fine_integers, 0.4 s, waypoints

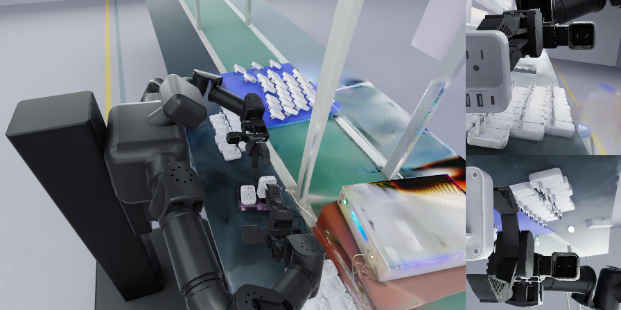R 321 -109 224, 17 97 -17, 17 14 98, 14. L 329 -35 202, -8 -98 -16, -13 17 -98, 106. Camera 22 -679 1002, 20 69 -70, 96 -28 0
32062,-10900,22438,3763,23569,20114,1408,32919,-3456,20214,763,-22838,19369,10556

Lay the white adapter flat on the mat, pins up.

30008,-16978,20483,2756,27327,13822,0,31828,-2084,17881,-716,-26727,14273,10468
